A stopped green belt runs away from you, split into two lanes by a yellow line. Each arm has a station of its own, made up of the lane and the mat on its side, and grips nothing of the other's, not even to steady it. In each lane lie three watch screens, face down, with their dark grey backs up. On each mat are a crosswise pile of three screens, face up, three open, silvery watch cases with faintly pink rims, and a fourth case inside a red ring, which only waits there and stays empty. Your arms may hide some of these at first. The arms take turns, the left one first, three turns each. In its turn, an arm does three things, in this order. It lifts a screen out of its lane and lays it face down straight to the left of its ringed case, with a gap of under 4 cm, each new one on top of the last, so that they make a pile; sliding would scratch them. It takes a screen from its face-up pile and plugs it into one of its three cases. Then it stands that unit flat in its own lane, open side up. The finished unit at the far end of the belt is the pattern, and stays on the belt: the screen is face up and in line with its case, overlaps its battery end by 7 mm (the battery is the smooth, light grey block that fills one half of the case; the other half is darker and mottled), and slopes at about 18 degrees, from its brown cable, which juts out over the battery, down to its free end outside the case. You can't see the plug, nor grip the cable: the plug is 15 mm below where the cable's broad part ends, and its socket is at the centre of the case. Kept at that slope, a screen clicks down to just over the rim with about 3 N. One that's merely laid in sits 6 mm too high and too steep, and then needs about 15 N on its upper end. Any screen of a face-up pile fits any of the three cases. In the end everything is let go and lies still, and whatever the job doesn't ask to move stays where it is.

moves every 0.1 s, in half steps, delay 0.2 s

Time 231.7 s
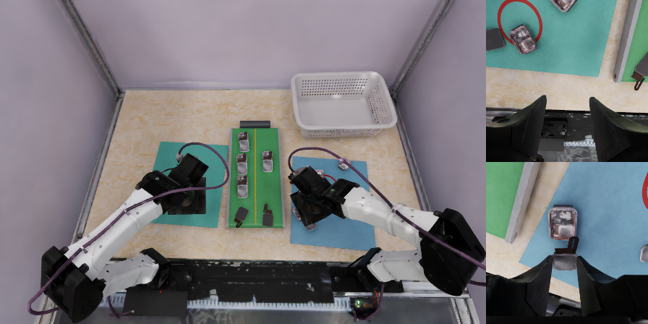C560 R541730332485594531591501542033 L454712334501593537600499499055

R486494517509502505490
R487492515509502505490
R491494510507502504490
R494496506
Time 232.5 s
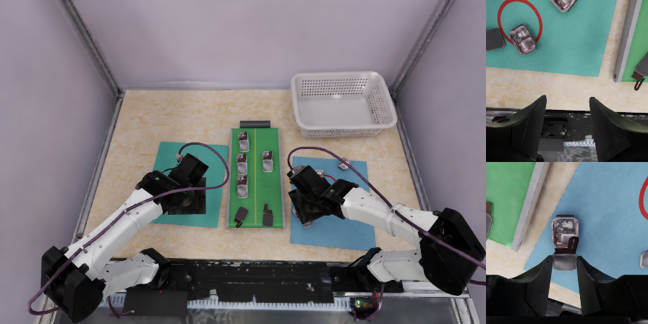C560 R539730334484592535592501540033 L454712334501593537600499499055

R500508500496500499490
R498516499495500496490
R498516499495500496490
R498520499493500496490
R497520501493500496490
R497516501
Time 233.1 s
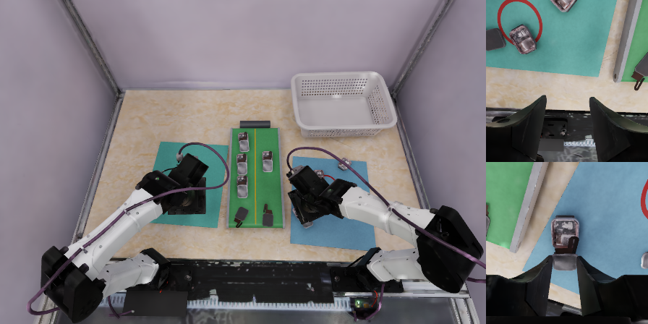C560 R539731334485593534592500540033 L454712334501593537600499499055

R501516498
R504514495494500498490
R505516491494500498490
R507518490493500496490
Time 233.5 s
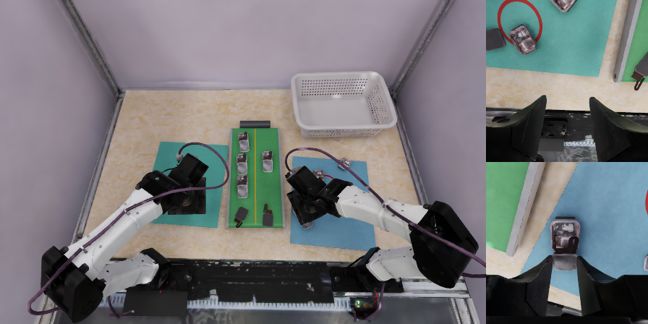C560 R539733334486594532592500540033 L454712334501593537600499499055

R505516491493500496490
R507516490493500496490
R507514490493500496490
R507514490493500496490
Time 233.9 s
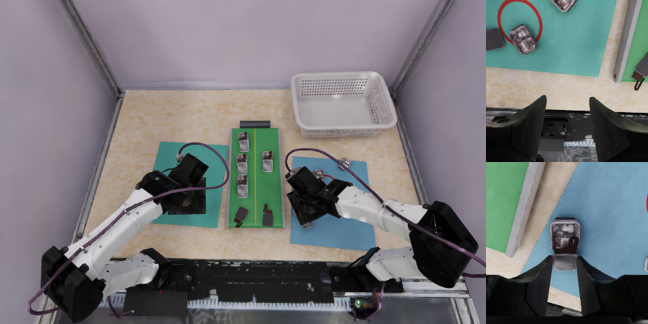C560 R539734334486594532592500540033 L454712334501593537600499499055

R507514490493500496490
R507514492493500496490
R507514490493500496490
R507514490493500496490
R507512492492500498490
R507512492493498496490
R508520488491500495490
R511526485488500492490
R514534483486500491490
R514532481486500491490
R515538479482502490490
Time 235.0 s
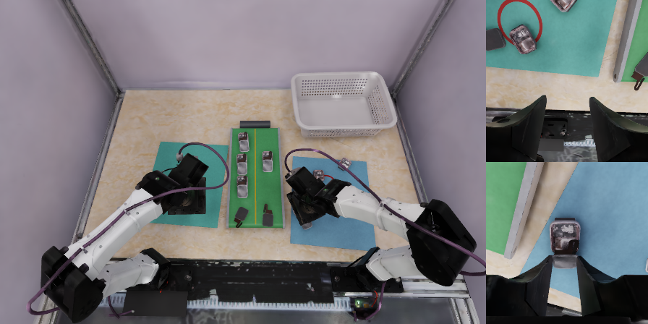C560 R539734334487594532592499540033 L454712334501593537600499499055

R515542479478502489490
R515548479475502486490
R515554479473500485490
R516560482473500485490
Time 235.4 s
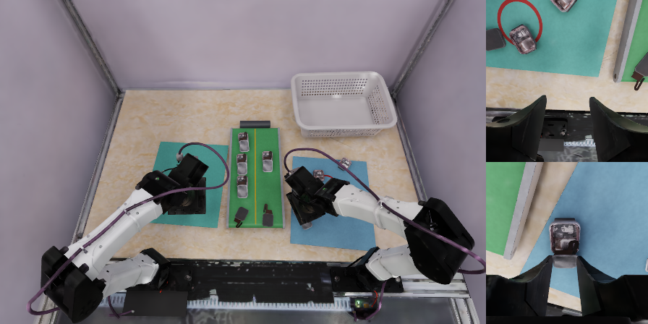C560 R539734334489595530592498540033 L454712334501593537600499499055

R516566482473500487490
R515572486474502488490
R514576488476502488490
R500500500500500500490
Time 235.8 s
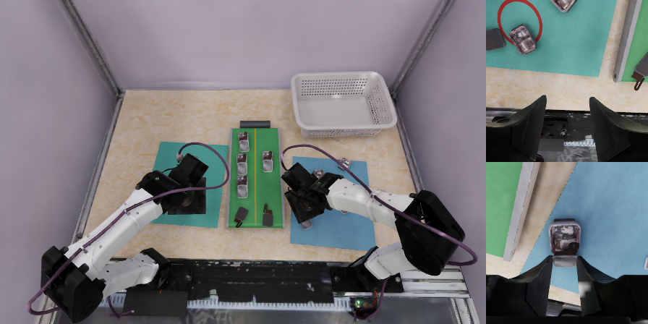C560 R539735334493597524592497539033 L454712334501593537600499499055

R500500500
R501488498
R504484493
R504474493
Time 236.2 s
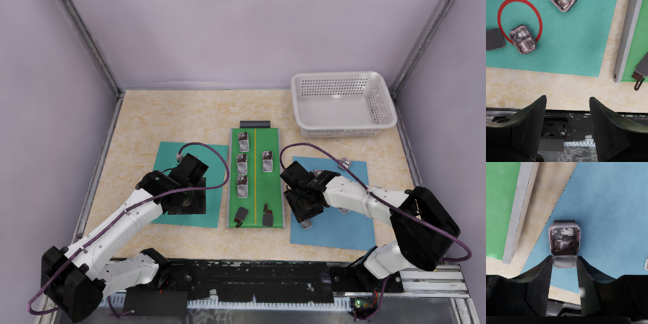C560 R539735334494597523592497539033 L454712334501593537600499499055

R504466495
R502444494
R498422499
R491402510
R488396513503502503490
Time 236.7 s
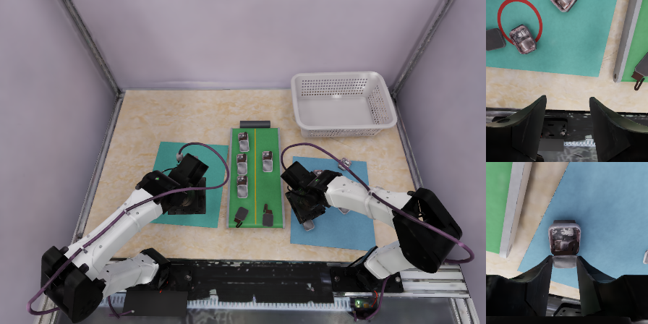C560 R540733333495598521592496539033 L454712334501593537600499499055

R471414527499512502490
R456434541497522501490
R425460571494538500490
R404482592492548500490
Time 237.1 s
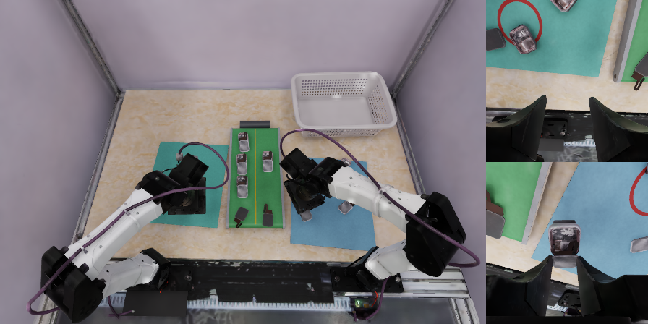C560 R536721337493597524593498536033 L454712334501593537600499499055

R398496600492554500490
R401502597495554503490
R430508568497544501490
R452510546497534501490
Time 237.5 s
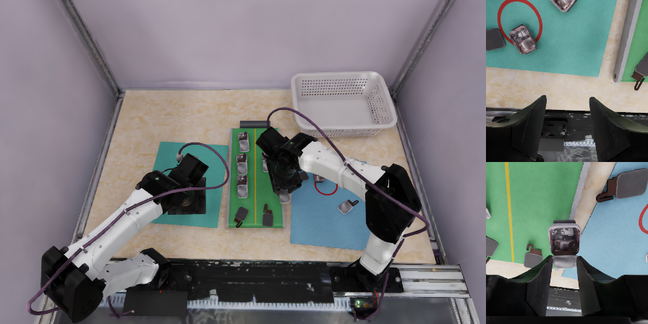C560 R521720353497598521599499516033 L454712334501593537600499499055

R482514517498522499490
R494514506501512498490
R499512504501506498490
R499514504
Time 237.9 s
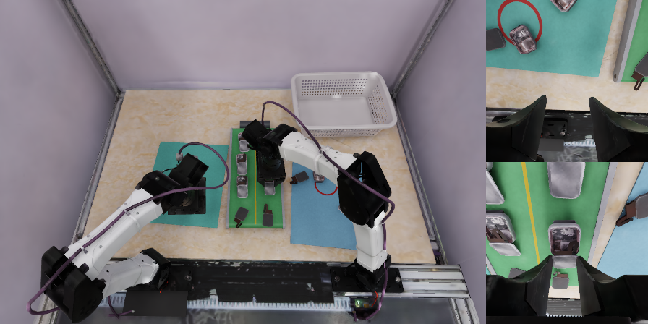C560 R513725360500598519600500501033 L454712334501593537600499499055

R501516503
R502518501
R502512501
R501506503
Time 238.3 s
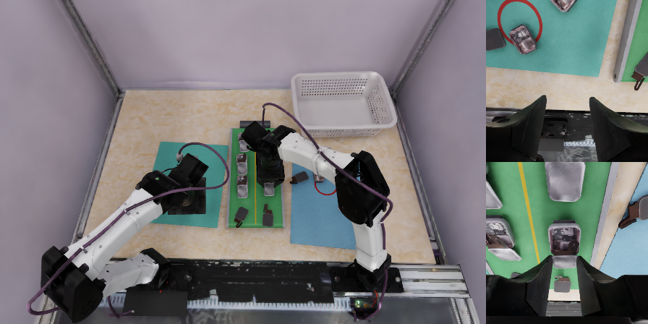C560 R513727360500598519600500499033 L454712334501593537600499499055

hold
hold
hold
hold
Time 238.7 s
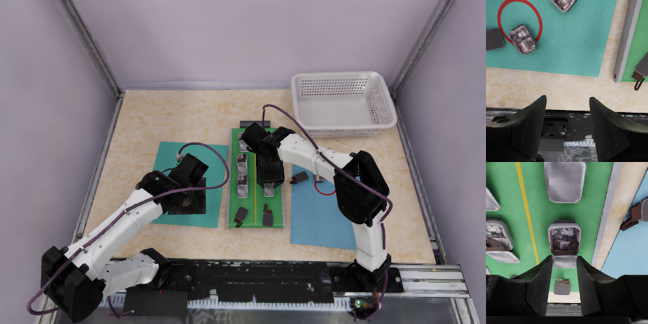C560 R513728360500598520600500499033 L454712334501593537600499499055

R501504504500504500490
R500508506
R500508506499506502490
R500504506
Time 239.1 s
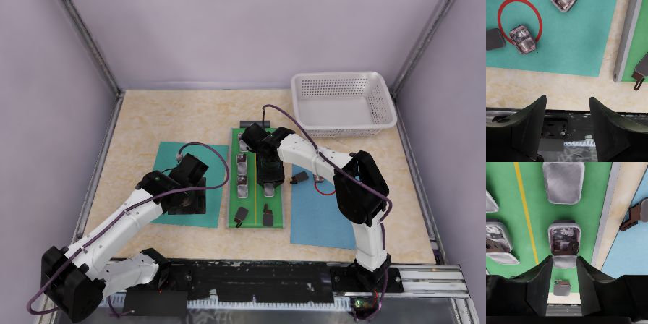C560 R513728360501598520600499498033 L454712334501593537600499499055

R500502506
R503500505
R503500505
R503500503
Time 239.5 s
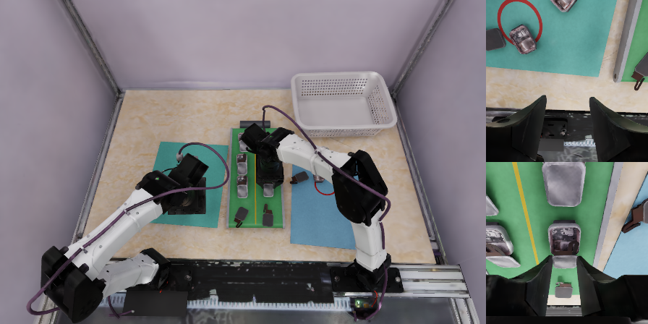C560 R512729361501598520600500497033 L454712334501593537600499499055

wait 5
R500498500500500500522 L500500500500500500491
R500498500500500500522 L500500500500500500491
R500498500500500500520 L500500500500500500493
hold
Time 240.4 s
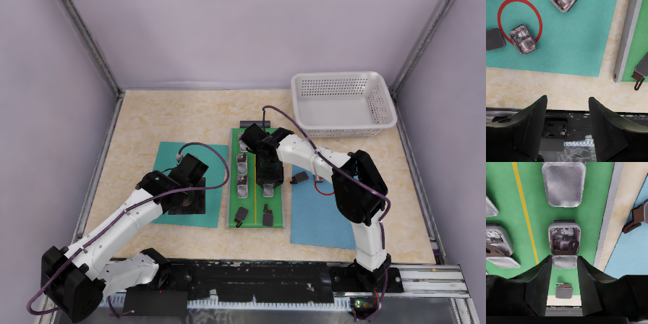C560 R512730361501598520600500497043 L454712334501593537600499499050

R500488500
R500478500
R500454500
R499430502
R502412501 L506500500500502500500
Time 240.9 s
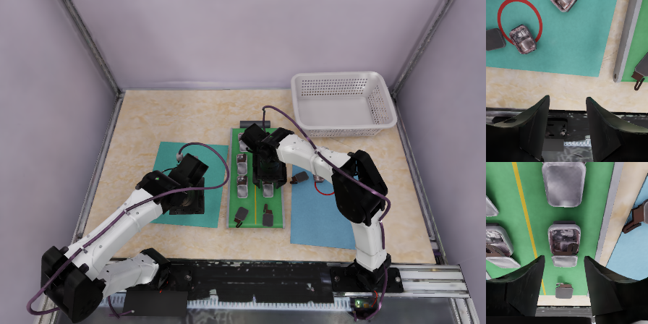C560 R512729361501598520600500497054 L454712334501593537600499499046

R508406494 L512500502500504500500
R538422466504500499500 L542500505500516500500
R566432443509498499500 L574500512500524500500
R600444414517498499500 L621502521501540498500
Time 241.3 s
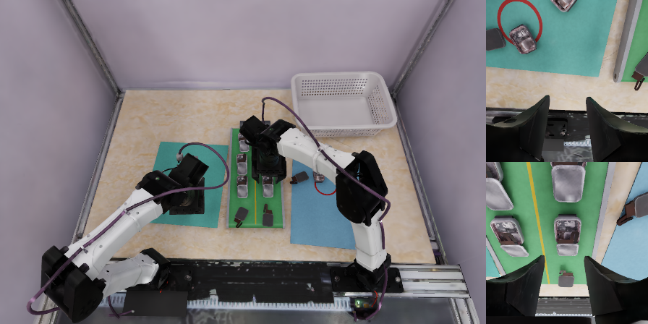C560 R512721362501598520600500496054 L454712334501593537600499499046

R621452401523498501500 L650504530504548495500
R625466401529496501500 L662518532504550493500
R623474408531496501500 L663528530505550491500
R602480427531496501500 L635538525503542490500
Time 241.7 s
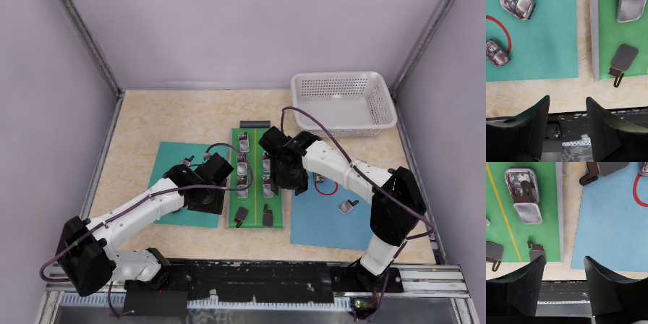C560 R528716346503598522600498496054 L470714335505594533598502480046

R590486440527496500500 L609540521504536489500
R558488468520496498500 L571538514505524489500
R536494484514494496500 L548534509505518489500
R518496497508494494500 L532532504505512491500
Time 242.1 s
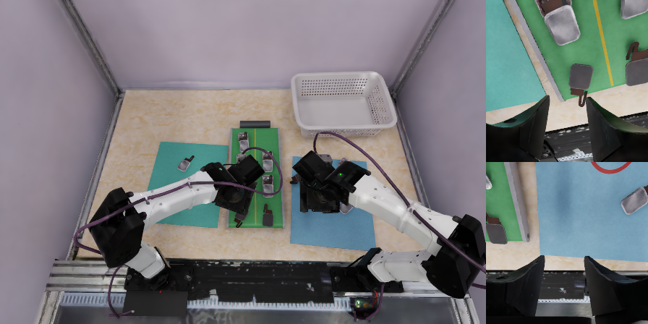C560 R546713331500594535600502495054 L488723339512594530592501461046

R513502500504494493500 L518538497501510496500
R508498500504496495500 L513538493499508497500
R506496502504496495500 L511532493498508499500
R506496502504496495500 L511522493499506497500
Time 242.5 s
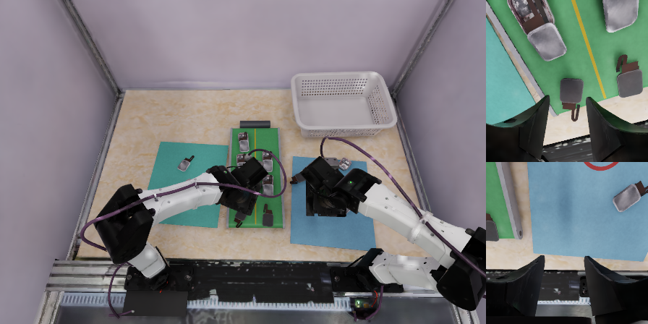C560 R548713330500593536600501496054 L491726340516593532591499459046

R506496502506496495500 L511514493501506498500
R506496502504496495500 L507512490
R504496501 L505512489
L504510489498506499500
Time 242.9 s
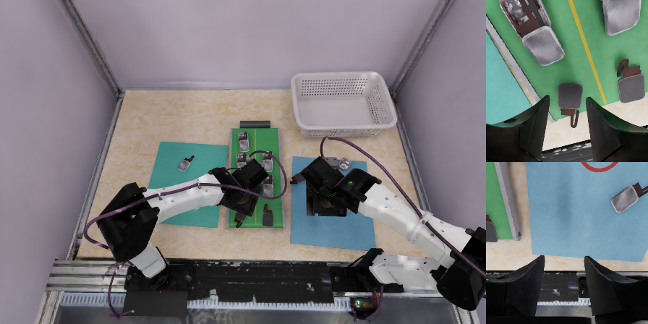C560 R548713331501593537600500496054 L492728341517593533591498458046

L505508489
L503508490
L504504493
L501504496
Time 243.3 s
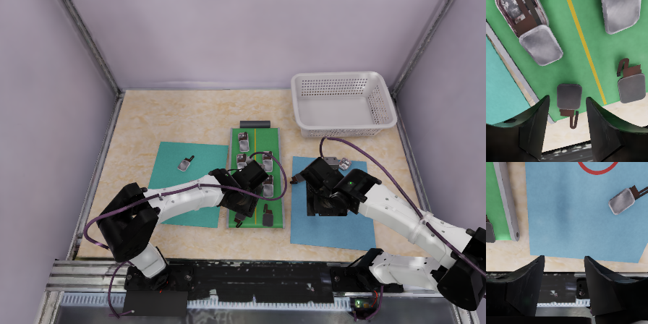C560 R549712331502592538600499497054 L492729340517593532590498457046

hold
hold
hold
hold
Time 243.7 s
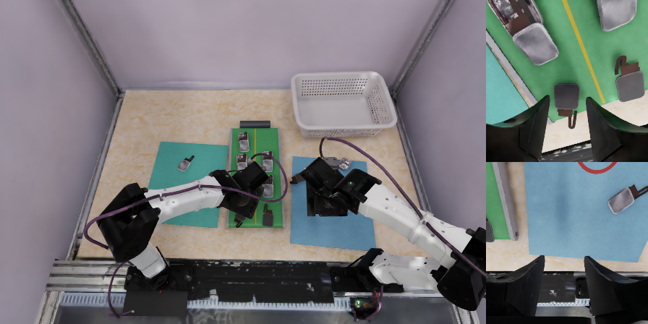C560 R549712331503593538600498498054 L492729339518593532590498456046

L497504501499500502500
L497508501497500503500
L496514501496500505500
L496516501496500505500
L496510501
L497502503
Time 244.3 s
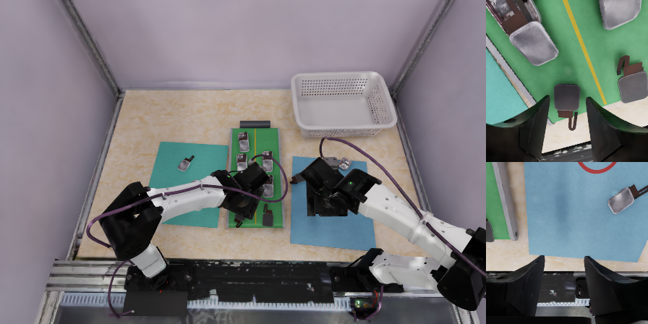C560 R549712331503593538600498498054 L492731339517594530589499455046

hold
hold
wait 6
L500500500500500500472
L500498500500500500472
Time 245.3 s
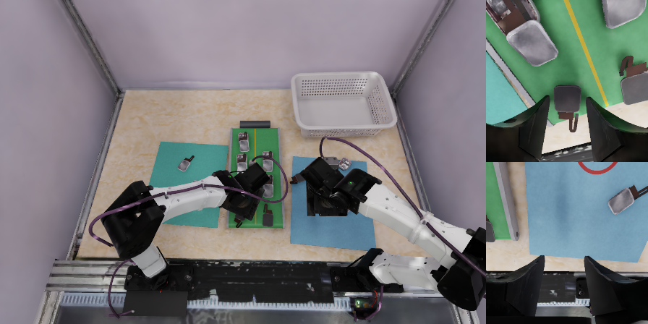C560 R549712331502592538600499498054 L492732339516594529589499455046

L500500500500500500480
L500500500500500500486
L500490500500500500486
L500480500500500500486
